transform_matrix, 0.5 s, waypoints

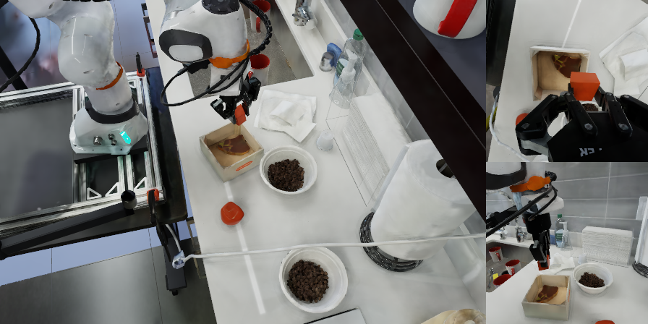R 321 -137 145, 9 1 -100, 92 39 8, 38. Camera 181 -791 942, 12 53 -84, 97 -22 0
matrix: -0.390 0.917 0.088 0.321 0.920 0.391 0.009 -0.137 -0.027 0.085 -0.996 0.145; gripper: 0.038

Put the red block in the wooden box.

matrix: -0.329 0.943 0.055 0.322 0.944 0.329 0.000 -0.192 -0.018 0.052 -0.998 0.111; gripper: 0.000
